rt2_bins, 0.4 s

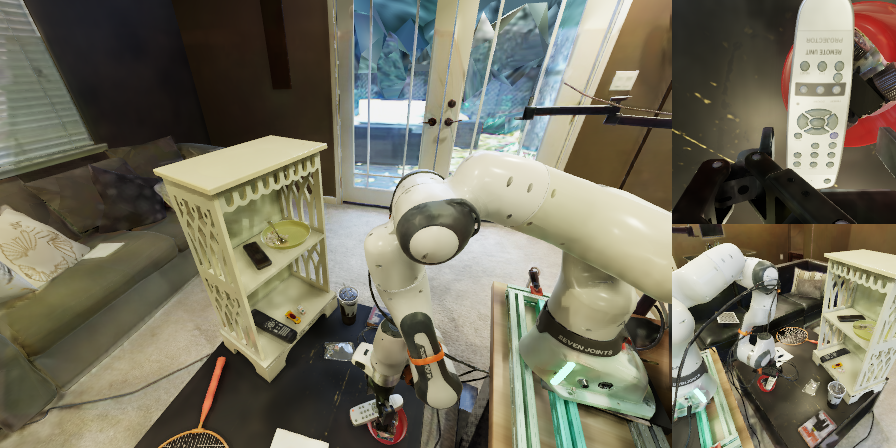R 368 143 86, 10 9 -99, -66 75 0, 72. Camera 255 544 967, 40 -76 -52, -89 -44 -4

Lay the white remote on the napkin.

0 129 128 121 128 128 128 37
